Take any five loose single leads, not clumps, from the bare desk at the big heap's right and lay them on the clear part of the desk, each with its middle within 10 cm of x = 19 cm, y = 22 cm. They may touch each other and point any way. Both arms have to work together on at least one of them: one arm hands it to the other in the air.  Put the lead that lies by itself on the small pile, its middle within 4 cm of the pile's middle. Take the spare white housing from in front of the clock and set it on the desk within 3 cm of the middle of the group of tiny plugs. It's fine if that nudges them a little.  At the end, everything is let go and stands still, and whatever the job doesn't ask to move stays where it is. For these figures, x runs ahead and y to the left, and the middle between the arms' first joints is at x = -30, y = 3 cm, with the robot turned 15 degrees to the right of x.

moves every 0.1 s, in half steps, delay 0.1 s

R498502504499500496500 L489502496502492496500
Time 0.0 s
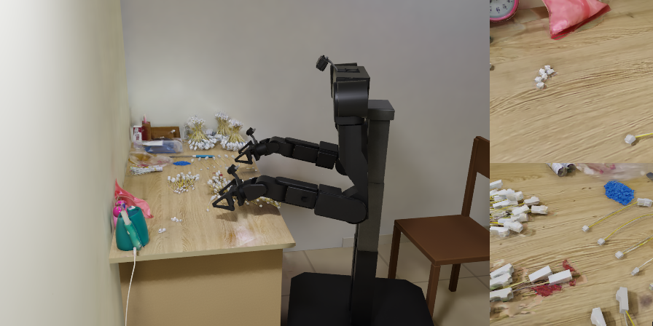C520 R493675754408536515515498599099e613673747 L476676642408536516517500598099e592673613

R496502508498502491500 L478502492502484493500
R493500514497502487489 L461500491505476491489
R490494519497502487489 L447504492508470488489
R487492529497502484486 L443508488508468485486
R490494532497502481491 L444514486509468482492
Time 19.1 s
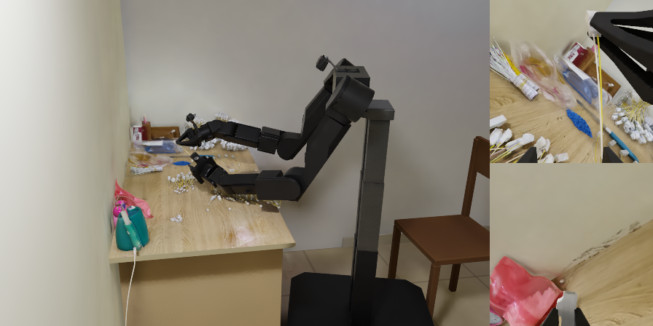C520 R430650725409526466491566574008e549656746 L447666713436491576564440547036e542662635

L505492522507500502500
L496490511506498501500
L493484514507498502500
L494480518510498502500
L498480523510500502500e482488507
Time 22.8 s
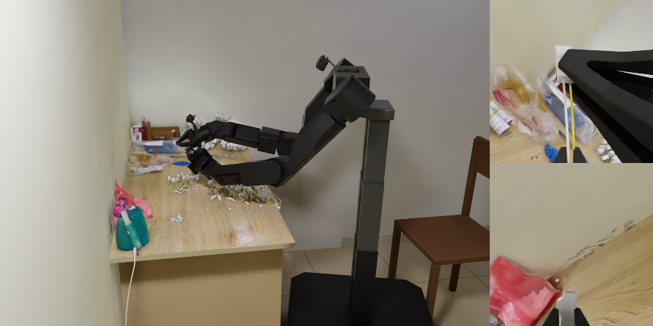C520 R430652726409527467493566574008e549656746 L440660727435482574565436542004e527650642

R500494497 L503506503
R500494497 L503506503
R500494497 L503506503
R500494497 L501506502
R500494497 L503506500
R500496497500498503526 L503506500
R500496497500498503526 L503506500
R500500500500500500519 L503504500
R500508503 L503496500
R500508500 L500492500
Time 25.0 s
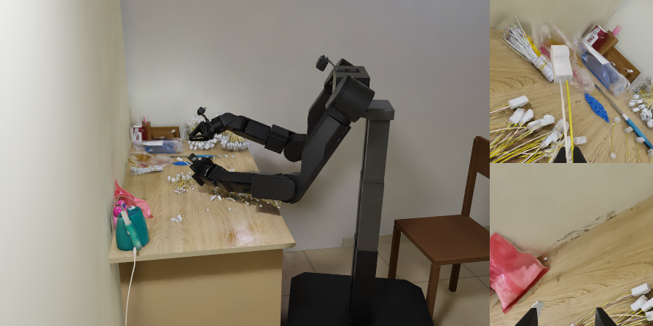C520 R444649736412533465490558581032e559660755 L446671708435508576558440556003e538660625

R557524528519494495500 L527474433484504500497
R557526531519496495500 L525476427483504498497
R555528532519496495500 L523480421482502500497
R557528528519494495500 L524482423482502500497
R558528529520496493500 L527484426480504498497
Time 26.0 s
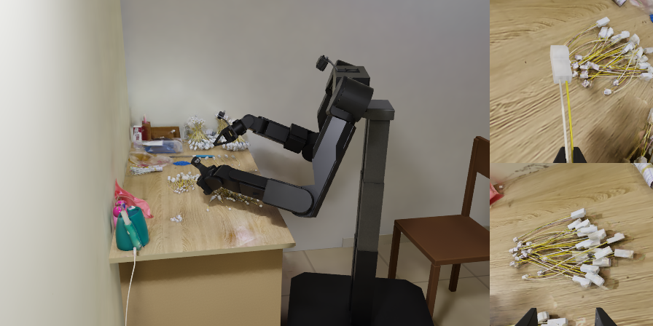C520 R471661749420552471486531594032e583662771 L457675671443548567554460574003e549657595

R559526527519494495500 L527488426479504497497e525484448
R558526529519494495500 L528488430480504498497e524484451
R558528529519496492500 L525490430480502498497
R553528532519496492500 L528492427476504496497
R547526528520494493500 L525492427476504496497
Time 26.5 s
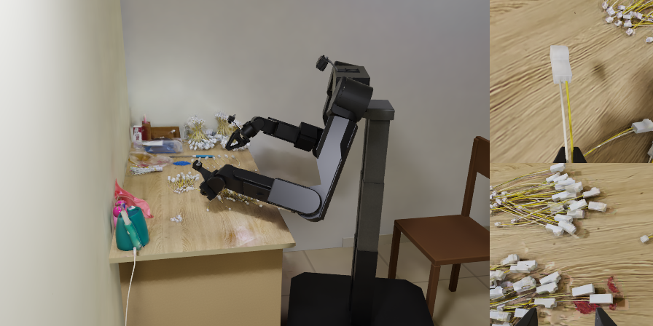C520 R484667754424561475482517597032e594661778 L463677653449565557552471580003e552652583

R545526532520496493500 L525492430477504498497
R539528528518496490500 L526498431476504496497
R533530524517496489500 L528502430476504496497
R529526523517496489500 L527502433476506496497
R526530522513496484500 L529506434478506495497
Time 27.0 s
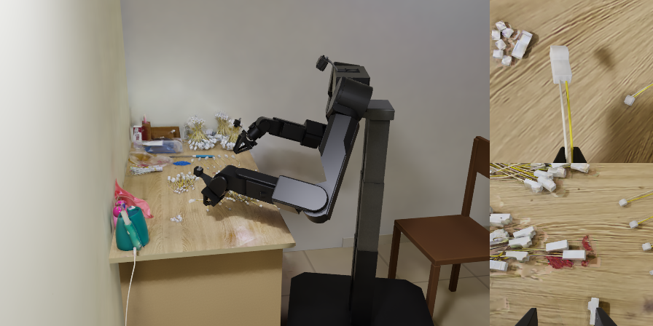C520 R492673760430569482479504598032e600657783 L467680635455579542552484584003e555645572

R520528517507498481500 L526508434482504497497
R514528520507500481500 L529512434483504496497
R504518515505500488500 L522508458489504496497
R501516517504500489500 L518508459490504498497
R503518519505500488500 L518512456490504498497
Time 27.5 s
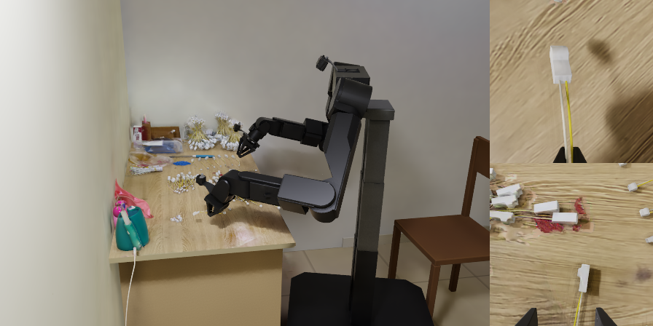C520 R495678762439578485477502597032e599655786 L471683623459584534554492584003e559639565

R503518519505500488500 L520518446486500496497e520484478
R503516516504500489500 L517518452489500496497e518488485
R502512514504500492500 L513516463493500495497
R502508512503502495500 L507512465495496497497
R502508512503502495500 L506510466495496497497
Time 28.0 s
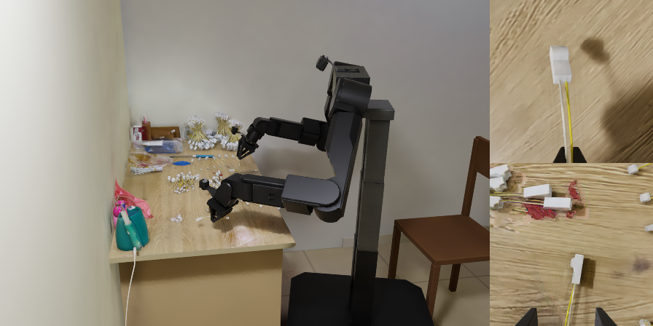C520 R495680763445582486477501597032e597655787 L474685616460587530555497583003e561637562

R501508510 L508512470495498497497
R499508511502500496500 L509514467493498498497
R502510512502500493500e494488515 L509514467492498496497
R500510513503500495500e493486516 L510514468493500495497
R502508514503500495500 L508512470495500497497
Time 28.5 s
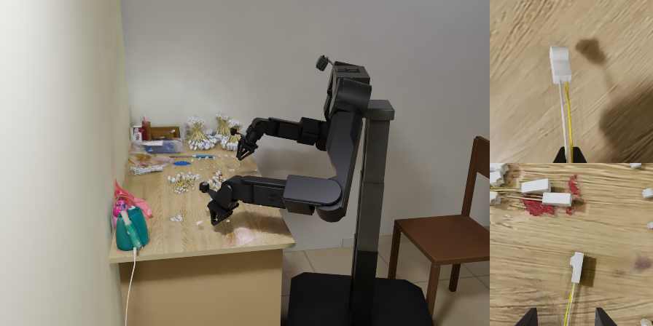C520 R494681763448584487476501597032e595654788 L475687612461588527555499583003e562636561

R503508513503502495500 L508512470495498497497
R501506510 L509510477
R502504509 L506508482
R502504509 L504508483
R502504509 L504506483
R502504509 L504506483
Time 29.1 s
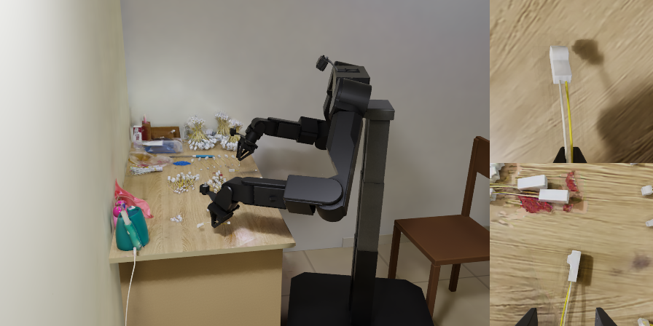C520 R494682764449585487477500597032e595653789 L475687610462589526555500584003e562635560

R502502506 L505506488
L505504493
hold
hold
hold
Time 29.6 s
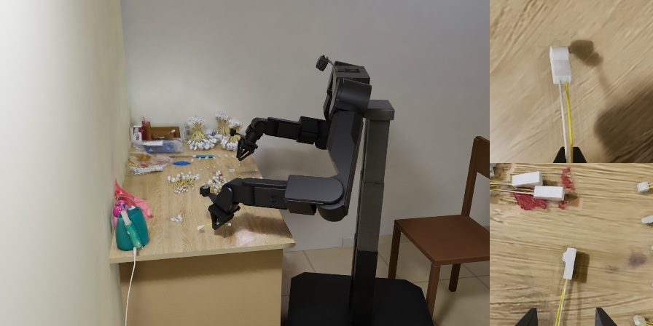C520 R495682765449585488477500597032e594653789 L476688608462589525555500584003e563635560

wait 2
R486510496500508497500 L500510500
R474516491501514494500 L497518500
R475510482497508497500 L499516498
R478512474496504498500 L501518504
R483518488499508496500 L501518507
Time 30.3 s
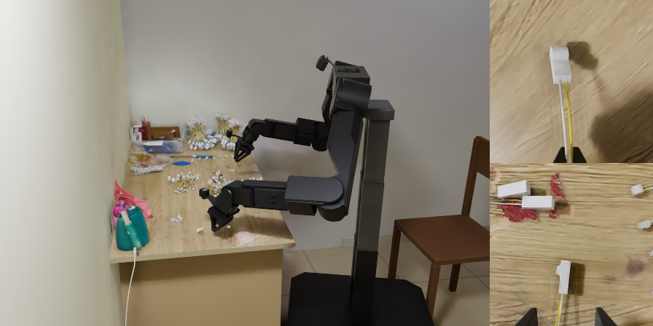C520 R491684765452587493485500599032e590654786 L475690607461589524554501584003e563635560

R480518485499508496500e475504489 L502520506
R483510483499506498500e479500494 L501518507
R491512489 L502516512
R493512495 L502516514
R495516494 L502516514
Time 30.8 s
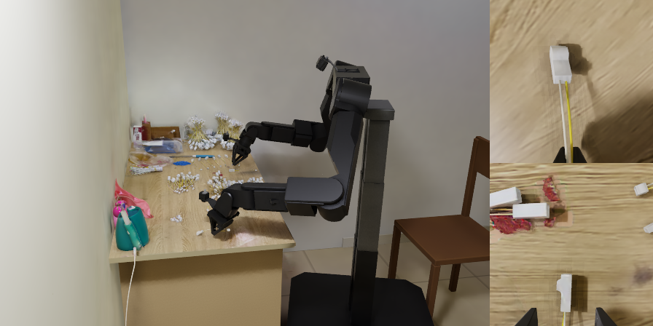C520 R489688764453588495490500599032e587655785 L475692606461589523554502584003e563635560

R495516491 L502518514
R495516488 L503520513
R498510488 L503518513
R499506490 L506518513
R498502488 L506518513
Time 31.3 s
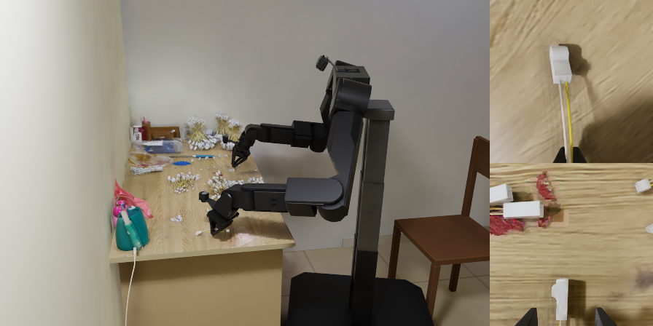C520 R488690764454588496490500600032e587655785 L475692606460589524554502584003e563635560

R499502490 L506518513
R499502490 L506516513
R498502491 L505514512
R499500496 L503512510
L502508509
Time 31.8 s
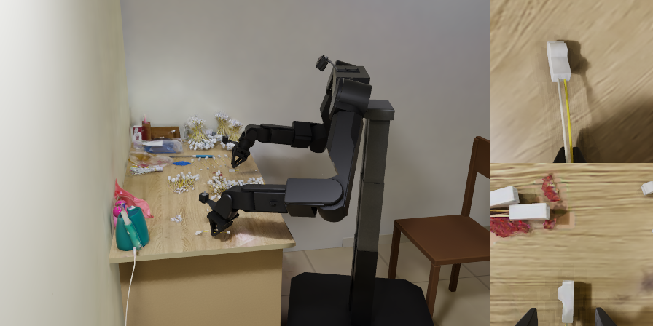C520 R488690763453588495490500599032e587655784 L475694607461589524554501584003e562636560

L501502504
hold
hold
hold
R497508500
R496514498
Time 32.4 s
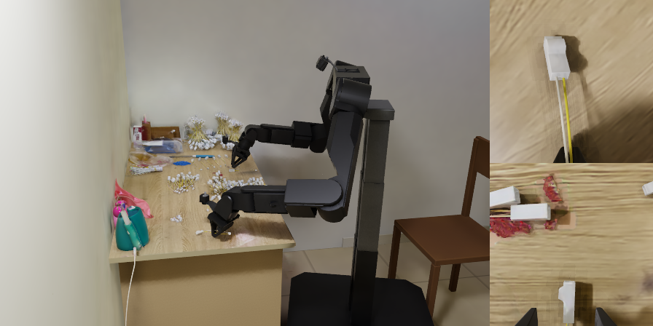C520 R488690763452588495489500599032e587655784 L475695607462589524554500584003e562636561

R497522500
R497522500
R497522503
R495522504
R497516505499500498467 L498498501500500500518
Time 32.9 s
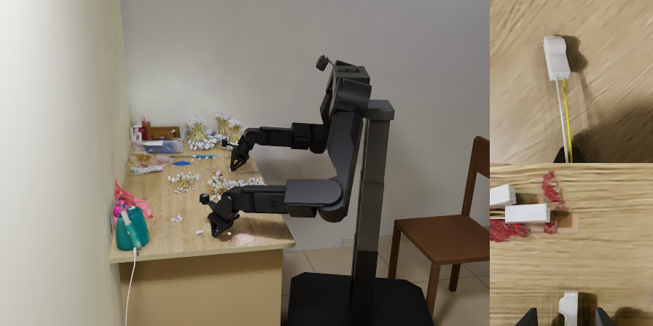C520 R487694763453588495489500599032e586656783 L475695607462589524554500584003e562636561

R498506504499500498467 L498498501500500500518
R498500501500500500482 L497496500501500502513
R498500501500500500492 L496496498
R500500500499500498492 L496496498
R498500501500500500492 L497496497
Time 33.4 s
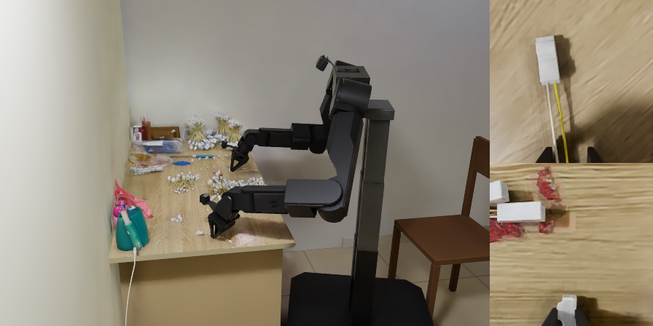C520 R487696763453588495489500599009e586656783 L476695608462589524555500584019e562637561

L497498497
R498480501498502501492 L498472501505498503500
R498460501495502504492 L498446504511498504500
R480434488486504512492 L490428545522500508507
R459414479483506520492 L481418583529504513507
R450420477484506521492 L481430599529506513511
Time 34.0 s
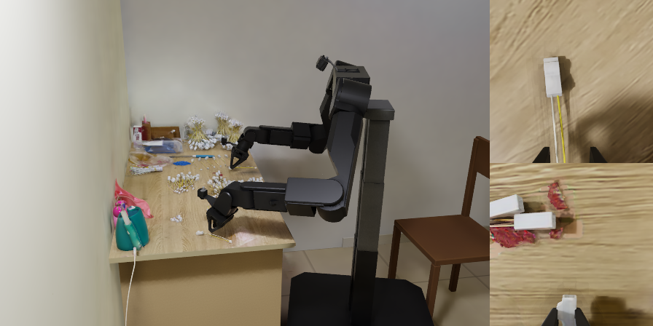C520 R484688762450586490492507599009e585656782 L474687612460585534551490585025e562637562

R452434467483504520492 L479438603526506512508
R457450468482506515492 L479438593524506514500
R472462482488504510492 L483446567517504512500
R466462481491504511492 L483450567515504508506
R459462479492504509492 L480448579516504510506
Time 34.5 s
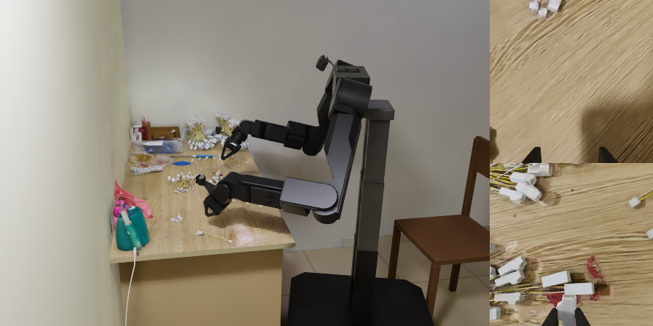C520 R476678755441579483494517598009e579657778 L470682626458578545551479583033e560643567

R450456469489504512492 L479444596519506513500
R465470480492504506492 L488454573515506511500
R470480483493502504492 L491458570515506508500
R461478481492504506492 L485456575516504510500
R452468470489504509492 L482450593520504512500
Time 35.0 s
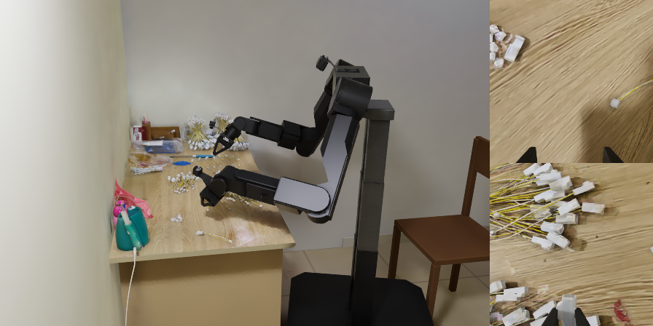C520 R465670749435573479495524597009e571658773 L465676642454570555551471581037e555649576

R456470469486504512492 L483454592525504511500e481532558
R462476477483506514492 L484458587529504513500
R470486483481506511492 L480462576527500511500
R470482486482506510492 L477472566524498506500
R467478486483508511492 L474474566525498505500
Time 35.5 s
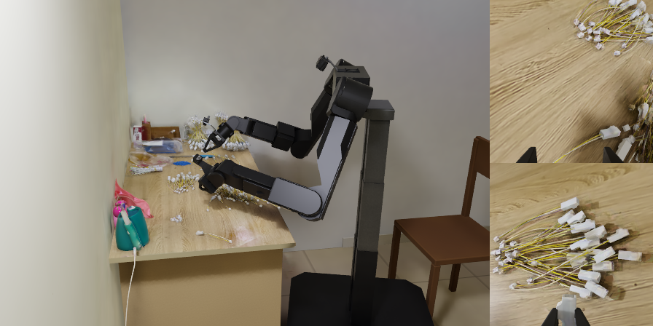C520 R456665742427563472495536593009e565658767 L462669663450553568555458572037e552656589

R465474483483508514492 L474474571526500507500
R478484487488504507492 L482480547517500504500
R477486491488504507492 L483484545515500503500
R467480488485506513492 L479480559519498505500
R462476480482506513492 L478478576524500504500
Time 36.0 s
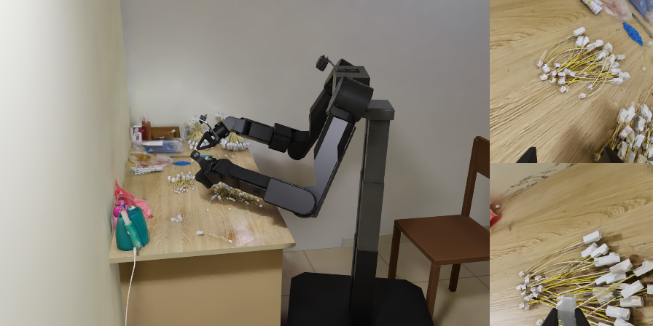C520 R449661738421553470495544590009e562659762 L458666675447539575556450566037e549659598

R476484484488504507492 L485480557517502504500
R474484488488504507492 L484486550514500501500
R466480487485506510492 L479484559518498503500
R461476478482506513492 L477478579522500505500
R472482482486504509492 L486482558514502504500
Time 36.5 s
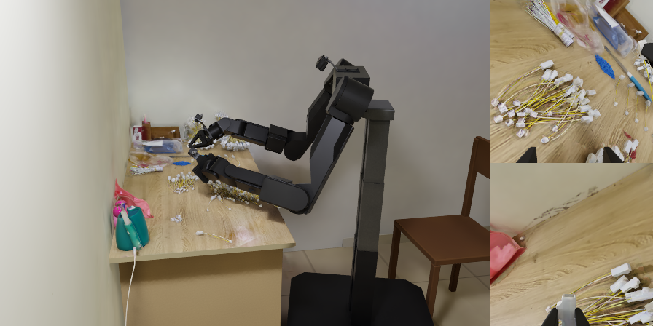C520 R441656733415541467494554584009e557658756 L454662690445524580557441557037e545661609

R477490488488504505492 L486488548513502503500
R472486492488506507492 L483488548514500504500
R470482486488504507492 L481488555514500501500
R474484485490502506492 L488484551513502503500
R482488494491504505492 L488488536508500501500
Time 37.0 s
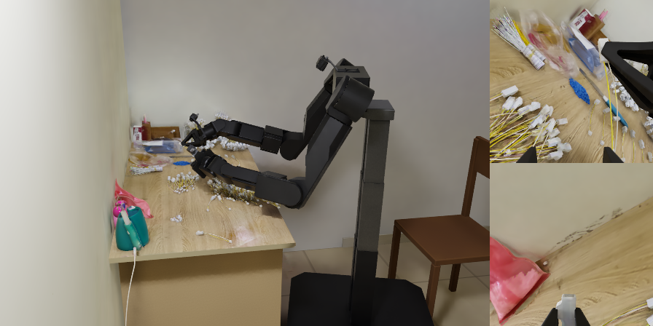C520 R435653728412532466492561579009e552657751 L450659702444512582559436549037e541661619

R486492499493504504492 L489492527506500501500
R489492496493502504492 L492490525505500503500
R489490496493502504492 L492488522505502503500
R489490499494502502492 L494490521
R490492498 L491490518504500502500
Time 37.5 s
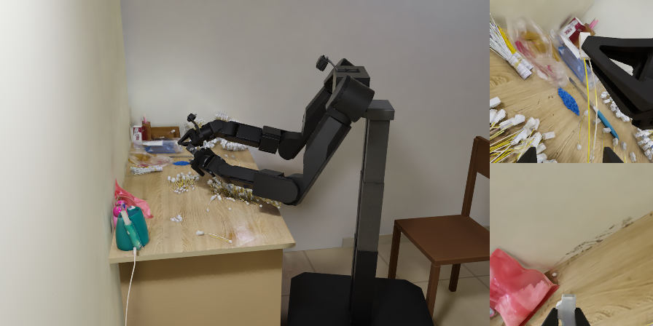C520 R432652726410528466491564576009e550656749 L449659708444507583560434546037e539660624

R490490501495502504492 L494486521507500502500
R492490499495502504492 L494488521
R496494501 L494490515
R497494503 L495486507
R497494505 L497488505
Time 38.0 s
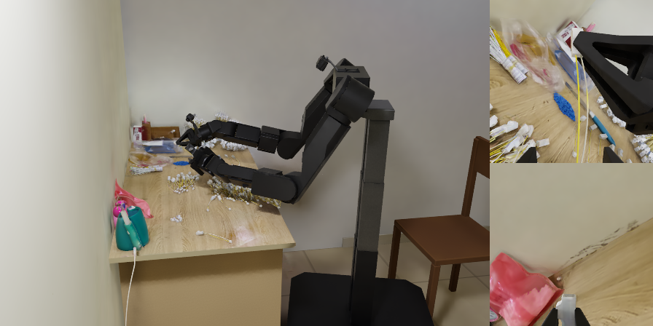C520 R430651725410527466490565576009e549655748 L448658710444505583559433544037e538660626

R497494505 L497488505
R498492504 L497490505
R498492504 L498488504
R498494501e499498508 L498490504
R498494501 L501494504
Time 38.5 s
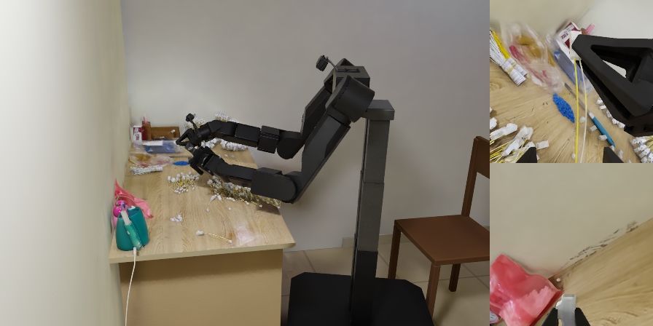C520 R430651726410526466491566574009e549655748 L448658711444505583560433544037e538659626

L500496503
hold
R501500504
R501502504
R501502504
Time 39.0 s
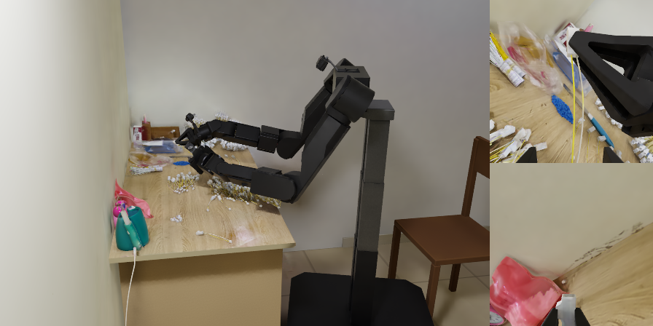C520 R430650725410525465490566574009e549655748 L448657711444504583560433544037e537659627

hold
hold
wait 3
L493502514
L488502526
L484506537500500500492
